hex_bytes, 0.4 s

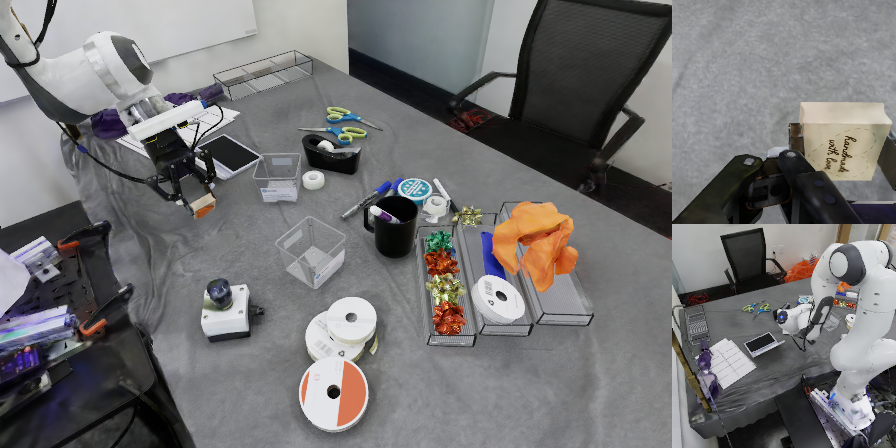R -303 523 637, 42 80 -42, -75 5 -65, 48. Camera 612, -3 68 73, 100 5 0

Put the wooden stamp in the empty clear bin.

7446A961A7ED69E820E9D
